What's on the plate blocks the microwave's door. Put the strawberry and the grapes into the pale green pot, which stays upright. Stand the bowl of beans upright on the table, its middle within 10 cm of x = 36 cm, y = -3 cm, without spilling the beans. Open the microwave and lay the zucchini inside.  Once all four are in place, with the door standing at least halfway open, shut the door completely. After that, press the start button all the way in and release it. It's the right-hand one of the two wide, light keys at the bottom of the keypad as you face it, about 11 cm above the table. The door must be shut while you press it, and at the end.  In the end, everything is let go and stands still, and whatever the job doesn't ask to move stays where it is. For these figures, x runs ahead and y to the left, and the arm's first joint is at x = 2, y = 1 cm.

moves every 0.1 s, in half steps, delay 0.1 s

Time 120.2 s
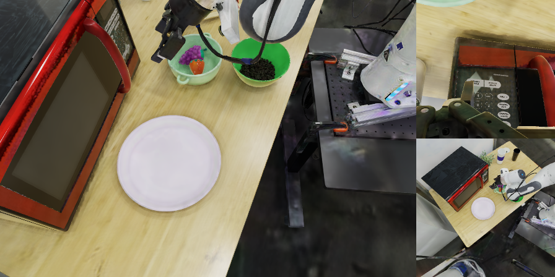C563 R468615374440580499499498400088e591498376

done
